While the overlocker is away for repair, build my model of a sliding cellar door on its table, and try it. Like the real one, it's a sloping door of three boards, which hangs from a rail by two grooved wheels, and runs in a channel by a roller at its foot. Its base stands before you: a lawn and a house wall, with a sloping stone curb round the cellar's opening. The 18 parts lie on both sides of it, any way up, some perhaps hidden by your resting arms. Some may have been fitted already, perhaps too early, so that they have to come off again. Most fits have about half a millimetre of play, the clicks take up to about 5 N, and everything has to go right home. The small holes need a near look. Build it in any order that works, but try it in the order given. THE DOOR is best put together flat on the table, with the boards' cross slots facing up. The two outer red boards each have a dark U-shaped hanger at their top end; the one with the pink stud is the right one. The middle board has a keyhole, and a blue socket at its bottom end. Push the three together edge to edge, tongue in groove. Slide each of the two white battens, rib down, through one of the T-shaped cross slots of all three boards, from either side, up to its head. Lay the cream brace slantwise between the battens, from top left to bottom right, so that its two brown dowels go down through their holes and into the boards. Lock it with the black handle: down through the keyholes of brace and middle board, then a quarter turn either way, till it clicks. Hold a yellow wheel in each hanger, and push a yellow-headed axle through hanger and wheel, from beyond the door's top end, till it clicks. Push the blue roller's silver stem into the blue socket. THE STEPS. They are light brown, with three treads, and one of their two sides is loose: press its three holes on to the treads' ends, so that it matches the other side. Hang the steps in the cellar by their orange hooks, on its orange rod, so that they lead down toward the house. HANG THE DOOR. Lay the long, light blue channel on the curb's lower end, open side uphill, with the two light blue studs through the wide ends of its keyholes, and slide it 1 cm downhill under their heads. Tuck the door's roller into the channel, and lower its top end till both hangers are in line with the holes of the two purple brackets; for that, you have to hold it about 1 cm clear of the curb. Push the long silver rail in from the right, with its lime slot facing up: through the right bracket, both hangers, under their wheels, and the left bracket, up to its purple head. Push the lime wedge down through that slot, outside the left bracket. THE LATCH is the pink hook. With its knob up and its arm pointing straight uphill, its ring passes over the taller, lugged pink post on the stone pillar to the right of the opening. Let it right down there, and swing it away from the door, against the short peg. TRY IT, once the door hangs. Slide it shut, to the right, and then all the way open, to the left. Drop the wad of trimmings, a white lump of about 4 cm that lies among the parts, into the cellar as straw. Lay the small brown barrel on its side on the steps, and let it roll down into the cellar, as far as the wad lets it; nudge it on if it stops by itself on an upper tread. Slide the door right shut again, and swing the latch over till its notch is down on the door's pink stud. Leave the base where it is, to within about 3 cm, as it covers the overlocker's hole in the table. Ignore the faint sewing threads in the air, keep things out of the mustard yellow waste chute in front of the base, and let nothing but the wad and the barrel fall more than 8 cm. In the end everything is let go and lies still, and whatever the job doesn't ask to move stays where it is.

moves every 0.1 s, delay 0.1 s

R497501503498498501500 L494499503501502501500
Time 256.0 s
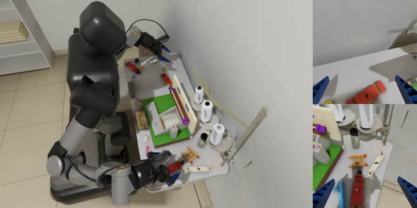C553 R513710325565560546559497419101e408680314 L517712513581559497497500400101e412702491

R495502505496496503500 L489498507501504502500
R489504510491491506500e498478482 L476497516502507504500e476481533
R485506515487487508500e499470475 L466495522503510506500e467472542
R479509519485483511500 L456496530505513508500
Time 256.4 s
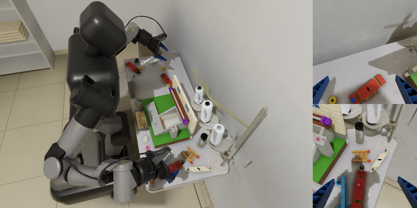C553 R510711329556570545568493427101e409674308 L508710517577563490485502401101e406696499

R477509521485480512500 L453494531504515508500
R477508522485478512500e521460468 L452492533503514507500e471460533
R478508522486478512500e528453467 L452492532503514507500e471456531
R477509520489480512500 L450494532503515507500
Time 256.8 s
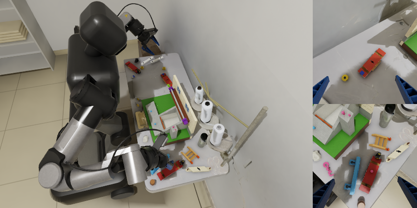C553 R500715337529587541588493453101e417660297 L488707529566571476461504408101e395680513

R480507517491482510500 L452492531502516506500
R487504512494487507500e527470486 L452492532501515506500e479437524
R493502509496491504500e521470489 L450493531501515507500e485431521
R494503502498496503500 L454496528501514507500
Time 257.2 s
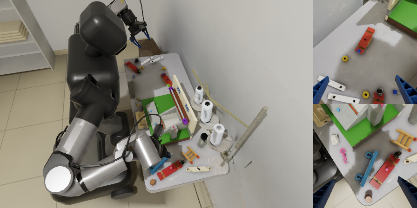C553 R495716343512593536596499471101e427650291 L468703541553576462439504421101e388659523

R497501501 L459497525501512506500
L471498517500508504500
Re502488498 L480500511500504504500
Re502488498 L489501505500502502500
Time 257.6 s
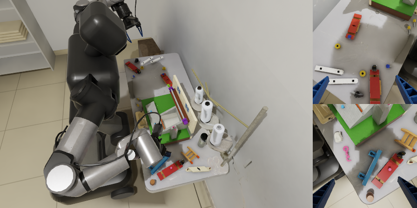C553 R494717344511592537596500472101e429646290 L456701548544579456428501430101e389641527

R499501498 L495501502e502492501
Le502494501
hold
hold
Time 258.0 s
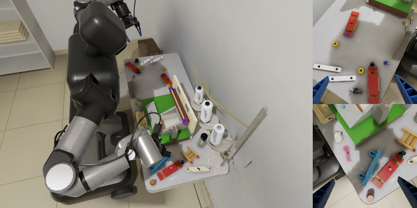C553 R494717343511593536596500472101e429644290 L455702549543579456428500431101e389638527

hold
hold
hold
hold
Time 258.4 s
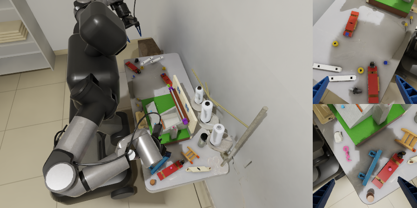C553 R494717343511593536596500472101e429644290 L455702549543579456428500431101e389638527

hold
R500507499500502500460
R499515497500505499460
R497532494502511499460
R497544493503515498463
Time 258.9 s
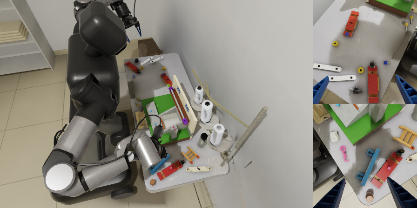C553 R495723342516592536593497464054e425647291 L455702549543579456428500431101e389638527

R495554491505518499476
R494558491506520499491
R495555491506519498500
R496550494506517498500
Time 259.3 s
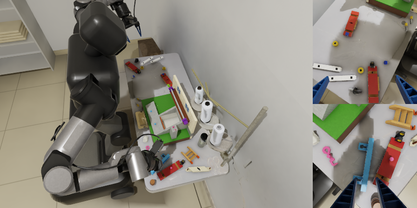C553 R494746337529589536580498440030e417657296 L455702549543579456428500431101e389638527

R498536496504512499500
R499523499503507499500
R501510500502503499500
R499503500
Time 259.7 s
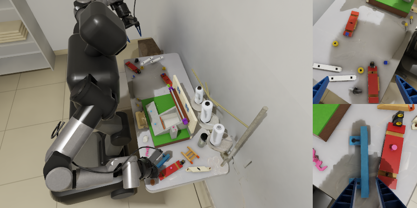C553 R494757335535587536572499431030e412664300 L455702549543579456428500431101e389638527

hold
hold
hold
R502503503
R503506504
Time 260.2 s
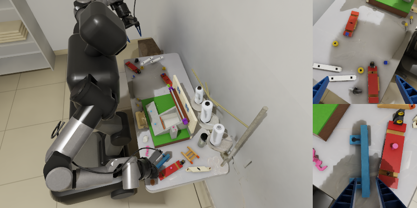C553 R494757335535587536572499431030e412665301 L455702549543579456428500431101e389638527

R503508505
R503507505
R503506505
R502505504
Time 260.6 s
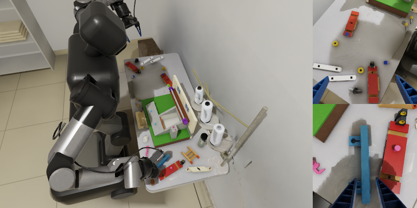C553 R495760337535587536572499431030e413668301 L455702549543579456428500431101e389638527

R502505503
R502505503
R501505503
R501504502
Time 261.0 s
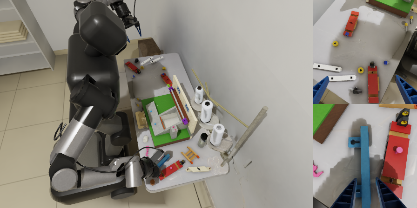C553 R496761338535587536572499431030e414669302 L455702549543579456428500431101e389638527

R501504502
R502504502
R501504503
R501503502
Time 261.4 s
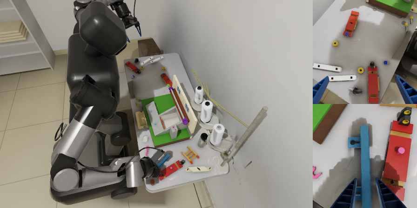C553 R496763338535587536572499431030e415671302 L455702549543579456428500431101e389638527

R501503502
R502503502
R501503503
R501504502
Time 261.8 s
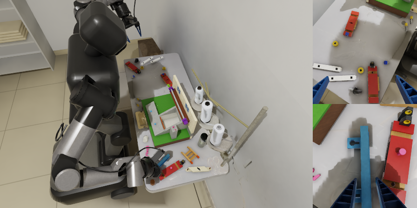C553 R497764339535587536572499431030e416672303 L455702549543579456428500431101e389638527

R501504502
R502503502
R501502502
R500501501500500500470
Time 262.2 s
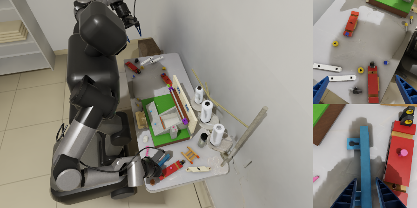C553 R497765339535587536572499431030e416673303 L455702549543579456428500431101e389638527

R500501501500500501470
R500501501500501501485
R499501501500500500487
R498501501500500500487
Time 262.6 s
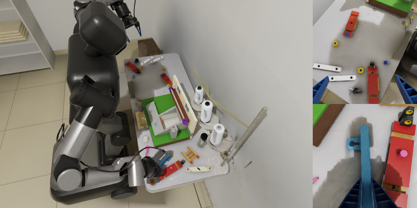C553 R498765339535587536572499431014e416673303 L455702549543579456428500431101e389638527

R499501500500500500487
hold
hold
hold
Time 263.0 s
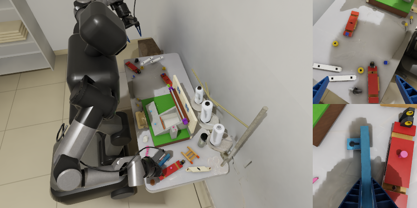C553 R498765339535586536572499431014e416672303 L455702549543579456428500431101e389638527

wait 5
R498496500
R498490500
R500478503500499500490
R501469507500497499490
R500465519499490497490
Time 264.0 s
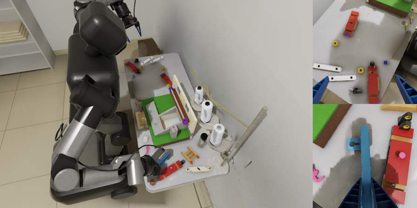C553 R497758341535586537573499432014e415669302 L455702549543579456428500431101e389638527

R498464528498485495490
R498465539498481492490
R497469546498477491490
R495476552499476491490
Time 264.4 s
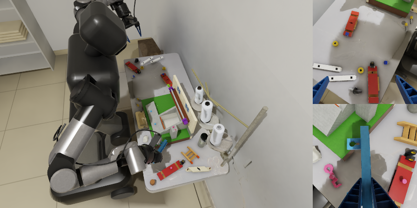C553 R496744356532584543588490455014e417666299 L455702549543579456428500431101e389638527

R497481555499476490490
R496487558499476489490
R497490560499476488490e520530510
R496491561500477488490e522534515
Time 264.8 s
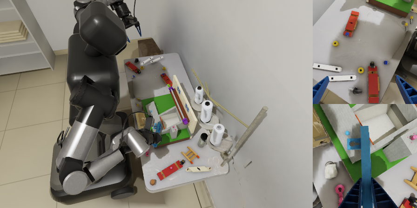C553 R493739378528581551596474488014e425673300 L455702549543579456428500431101e389638527

R498490563501478487490
R497494558501479488490
R497497555501480488490
R498505540500486491490
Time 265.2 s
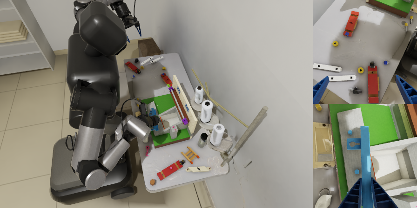C553 R492738401525576559588457518014e433684307 L455702549543579456428500431101e389638527

R498511529501490495490
R499513514501495497490
R501512504e497505506
R500507500
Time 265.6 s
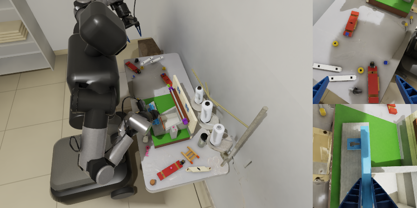C553 R491742408524574562584452525014e436689311 L455702549543579456428500431101e389638527

hold
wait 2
R501500501
R503501501499501500490
R504502501
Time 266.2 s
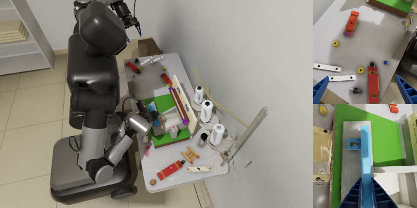C553 R492743408524575562584452524014e435690312 L455702549543579456428500431101e389638527

R503502502
R502503501499500500490
R503503501
R502502501
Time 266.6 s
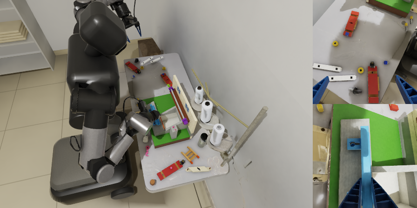C553 R493744409525575561584452525014e436691313 L455702549543579456428500431101e389638527

hold
hold
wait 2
R500500500499500501490
hold
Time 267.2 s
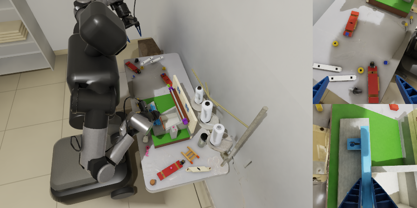C553 R493745409524576560585453525014e436691314 L455702549543579456428500431101e389638527

R501499501
R500500501
R500502501
R501503501
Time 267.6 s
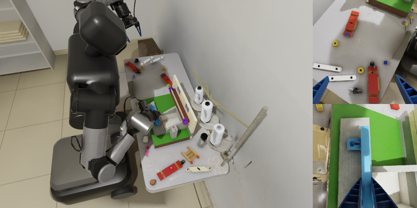C553 R493745409524576561585453525014e437692314 L455702549543579456428500431101e389638527

R502504500
R502503501
R502502501
R502503501
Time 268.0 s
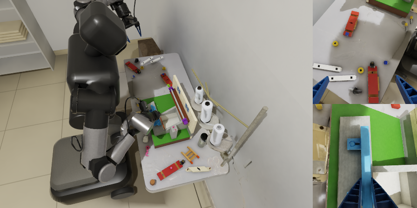C553 R494746409524576560585453525014e437692315 L455702549543579456428500431101e389638527

R502503501
R502503501
R502503501
R502503500
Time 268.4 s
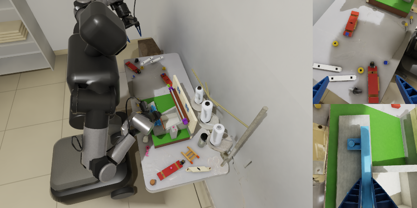C553 R494747410524576561585453525014e438692315 L455702549543579456428500431101e389638527

R500500500
hold
hold
hold
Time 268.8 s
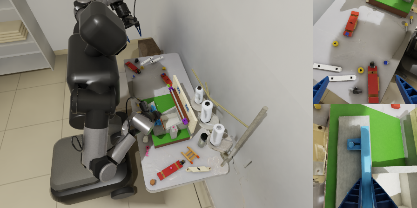C553 R494747410524576561585453525014e438692315 L455702549543579456428500431101e389638527

hold
R501501499501499500490
R501502498
R501502497
R500502497
R499503497
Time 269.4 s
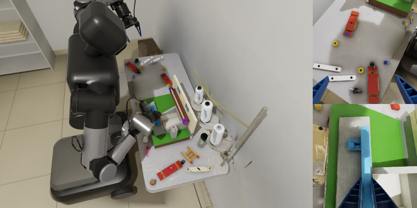C553 R494747410524575562585453525014e438692314 L455702549543579456428500431101e389638527

R497503497
R496504497
R496504497
R495505497
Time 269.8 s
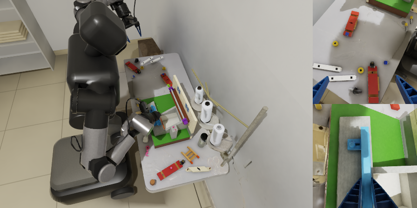C553 R494747410524575562584452525014e437691314 L455702549543579456428500431101e389638527

R496504497
R495505497
R495505497
R494506496
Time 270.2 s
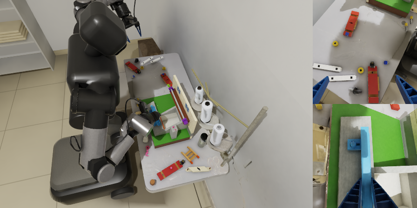C553 R493747410525574562584452524014e436691314 L455702549543579456428500431101e389638527

R492506496
R491507496
R492507497
R493506497
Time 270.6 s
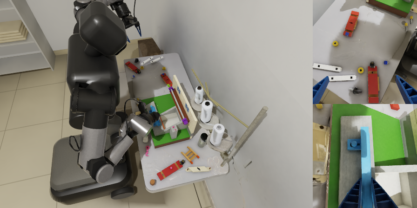C553 R493747409526574562584451524014e435691313 L455702549543579456428500431101e389638527

R500500500500500500490
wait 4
R498501499
R497502499
R496502499
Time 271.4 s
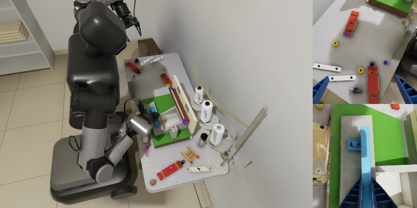C553 R493747409526574562584451524014e434691313 L455702549543579456428500431101e389638527

R496502499
R496502499
R496502499
R495503499
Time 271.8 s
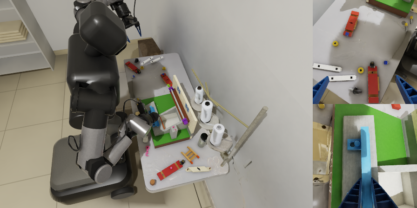C553 R492748409526574562584451524014e433691313 L455702549543579456428500431101e389638527

R496502499
R496502499
R500500500
R500500500500500500490
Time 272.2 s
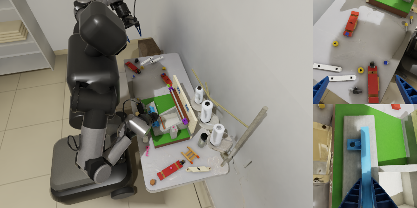C553 R492748409526574562584451524014e433690313 L455702549543579456428500431101e389638527

hold
hold
hold
hold
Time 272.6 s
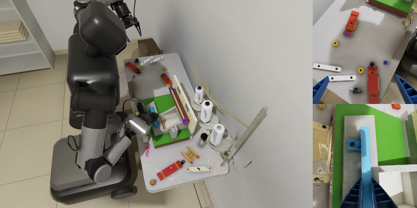C553 R492748409526574562584450524014e433690313 L455702549543579456428500431101e389638527

R500500500500500500514
R500500500500500500506
hold
hold
hold
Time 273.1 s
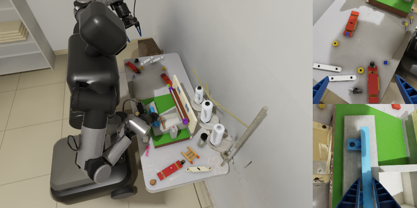C553 R492748409526574562584450524019e433690313 L455702549543579456428500431101e389638527

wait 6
R498496497
R497492493
R495485486499499499500
R493479480
